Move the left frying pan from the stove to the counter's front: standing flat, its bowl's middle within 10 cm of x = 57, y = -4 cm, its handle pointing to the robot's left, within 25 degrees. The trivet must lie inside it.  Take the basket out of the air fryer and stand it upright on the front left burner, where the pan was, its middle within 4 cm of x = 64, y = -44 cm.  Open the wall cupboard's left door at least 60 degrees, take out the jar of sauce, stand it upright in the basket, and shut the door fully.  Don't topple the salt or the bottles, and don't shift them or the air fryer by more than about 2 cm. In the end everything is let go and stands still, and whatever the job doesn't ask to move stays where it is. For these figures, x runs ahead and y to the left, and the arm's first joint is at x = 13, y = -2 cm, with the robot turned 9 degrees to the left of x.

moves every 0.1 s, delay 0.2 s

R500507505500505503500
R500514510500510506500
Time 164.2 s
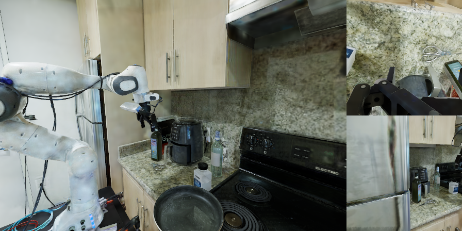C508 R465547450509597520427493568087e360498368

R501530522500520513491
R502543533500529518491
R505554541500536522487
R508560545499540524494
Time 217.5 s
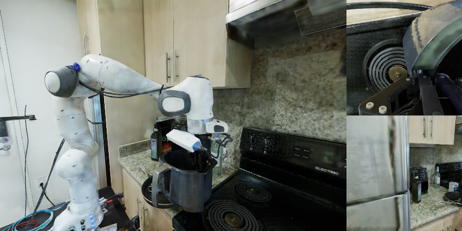C508 R530570370505600502450500587006e411484397

R586491474502506501494
R578490477502505501494
R571490479502505500494
R556492485502503500494
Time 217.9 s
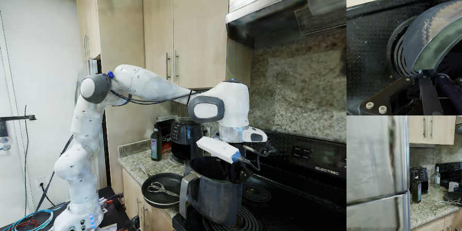C508 R557575360505600501457501590006e440495401

R544494491503503500494
R527502498503502500494
R515508502504501499494
R506510505504501499494
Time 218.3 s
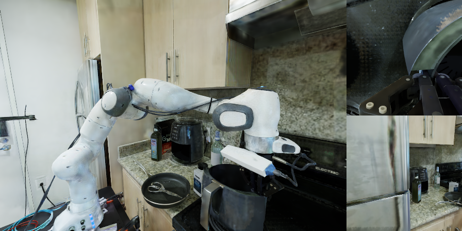C508 R571582355504600500459502591006e455507399

R503508506504501498494
R502502507504501497494
R501505507504502497494
R501505507504502497494
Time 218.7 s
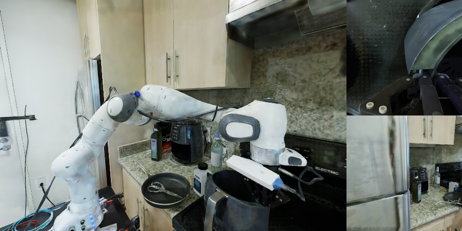C508 R573588354503600499458502591006e459511398

R501505507504502497494
R501505507504502497494
R501504508504502497494
R501504508504502497494
R501504508504502497494
R501504508504502497494
R501504508504502497494
R501504508504502497534
R501504508504502497534
R500504507504502498531
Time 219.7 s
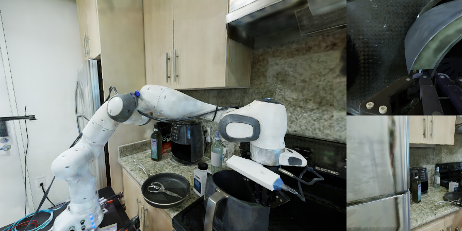C508 R573589354503600499458502591008e459511398

R497500505503502499523
R496495502502502499514
R496492501501502499506
R496492502
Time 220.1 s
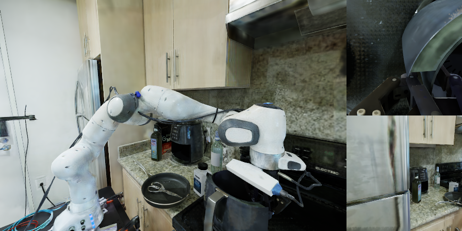C508 R574591356505600502459500591039e459511398

R497494502
R498498502
hold
R500503500
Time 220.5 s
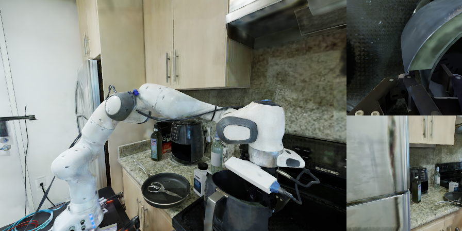C508 R573589356506600503460500591039e457510398

R500503499
R501502498
R501493498
R502485498
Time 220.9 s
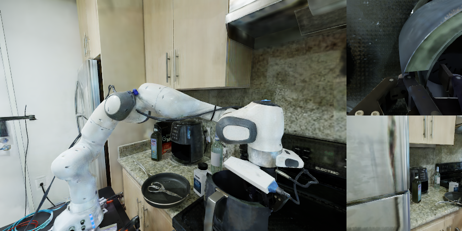C508 R573589357506600504460499592039e457509398

R501464498
R501445499
R494430507500499501500
R489424514
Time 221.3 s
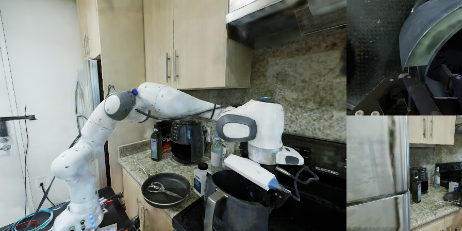C508 R573584357507600503460499592039e456508398

R480429531501499499500
R473437545501499498500
R465446560501498498500
R458452568502498498500
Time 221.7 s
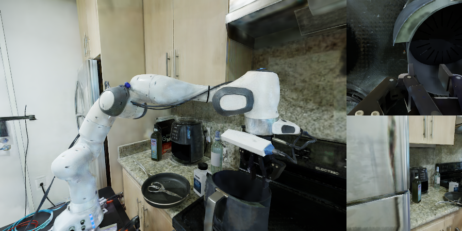C508 R571562364510599505460500592039e449502399

R453455570503498498500
R452456568504499497500
R452457566504499496500
R453457565504499495500
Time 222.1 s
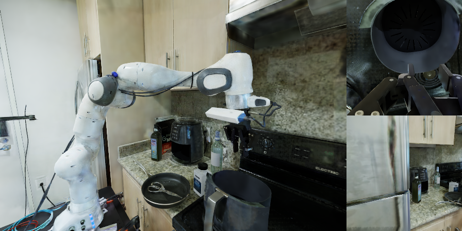C508 R561547385512599507458499591039e435492403

R454457564504498494500
R455457564504498493500
R456457562504498492500
R457457561504499491500
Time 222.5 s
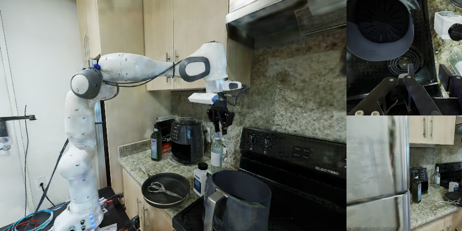C508 R551534403517598511457497590039e420485404

R457457560505498490500
R457457559506498490500
R456457558506498489500
R457456556507498488500
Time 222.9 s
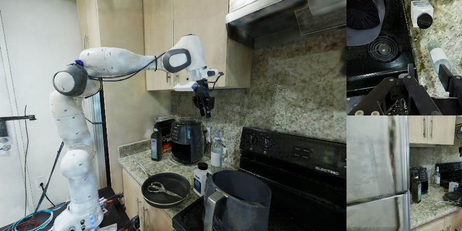C508 R537518426526595518454496589039e403482400

R457456556507498487500
R457457555508498486500
R457457554508497485500
R458457554508497485500
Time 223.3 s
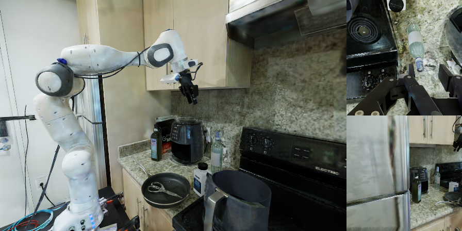C508 R524503446537589526451495587039e389482396

R458457553509497484500
R459457553509497484500
R459457553510497483500
R459456553510497483500
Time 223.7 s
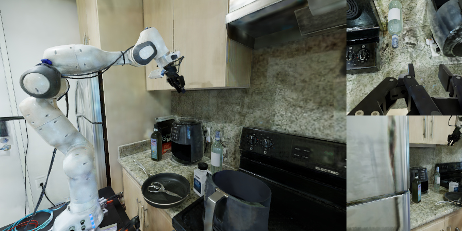C508 R510488465550579536446495584039e378484392

R460456553511497482500
R460455552511497482500
R462456551511497482500
R463456550510497482500
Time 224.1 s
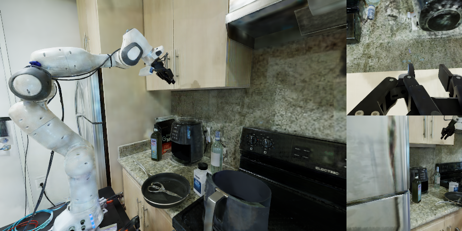C508 R498476481560565546442496581039e370487390

R468460545509497484500
R473463541509497485500
R481469532507498488500
R487474526506499490500
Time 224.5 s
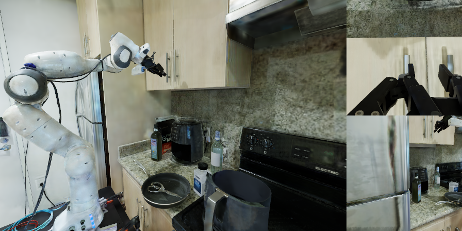C508 R482461500569545557437498578039e364489389

R494480517504500493500
R499484510503501494500
R506489503502502497500
R509493498501502498500
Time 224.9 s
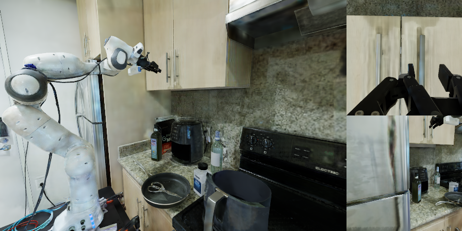C508 R475455508570536561434500576039e363490390

R511495496
R511495495
R511496495
R511496495
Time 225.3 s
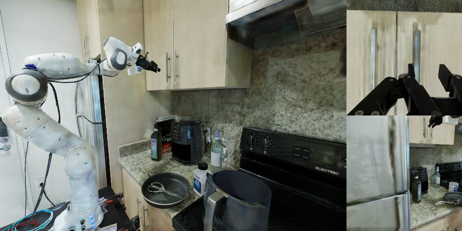C508 R475454509571535562434500575039e362490390

R510496496
R507497498
R504497500
R502497502
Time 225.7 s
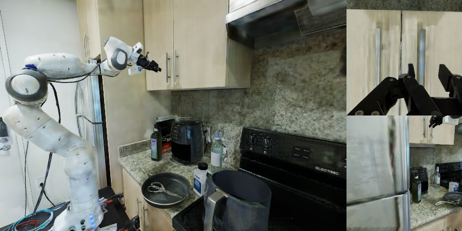C508 R477454507572534560436500577039e362490391

R501497502
R501497502
R501498502
hold
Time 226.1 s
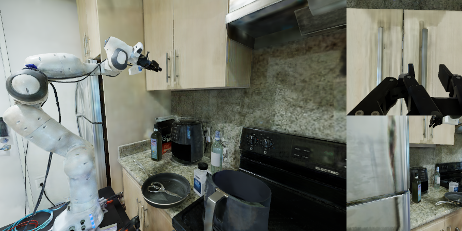C508 R477454507572534560436500577039e362490391

hold
hold
hold
hold
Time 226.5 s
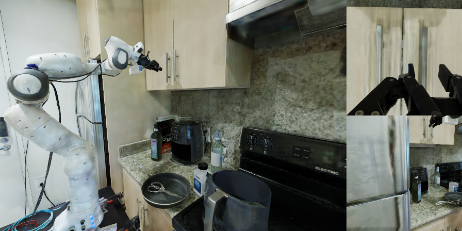C508 R478453508572534560436500577039e363489392

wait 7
R504504505
R509506511
R521510524
R530513535
R536509540
R539504539
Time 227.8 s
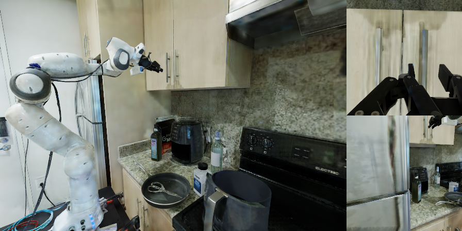C508 R481456511572535560435501576039e366488394

R534498530
R527493523
R517492514
R509491508
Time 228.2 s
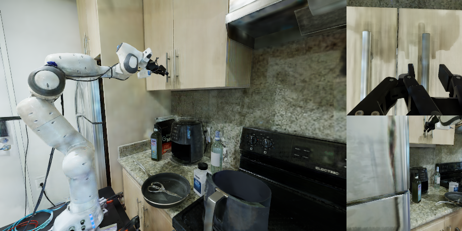C508 R490459521571536560435501576039e373485400

R504492505502501499461
R502494503502501499461
R502495503502501499464
R503497502501502499473
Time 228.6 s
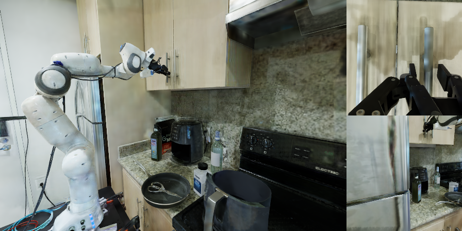C508 R491458522571536561435500576026e376484402

R503497502501501499482
R503498501501501499487
R503498501501501499487
R503498501501501499487
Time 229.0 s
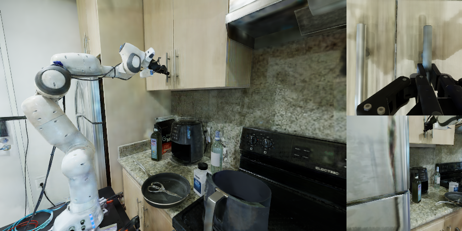C508 R491458522572535560436500577013e376484402

R503498501
R503498501
R503498501
R503498501
